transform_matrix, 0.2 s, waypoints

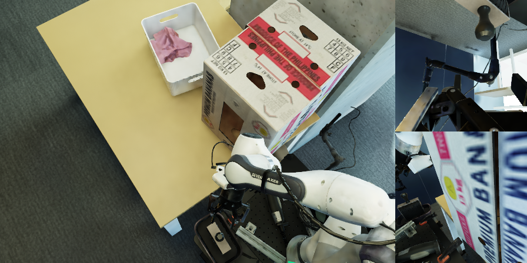R 283 214 277, -42 63 -65, -82 -58 -3, 65. Camera 241 366 1509, 28 -22 -93, -61 -79 1
matrix: 0.393 -0.817 -0.421 0.283 -0.519 -0.575 0.632 0.214 -0.759 -0.030 -0.650 0.277; gripper: 0.065

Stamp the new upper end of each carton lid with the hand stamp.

matrix: 0.370 -0.816 -0.444 0.280 -0.541 -0.578 0.611 0.205 -0.755 0.014 -0.655 0.286
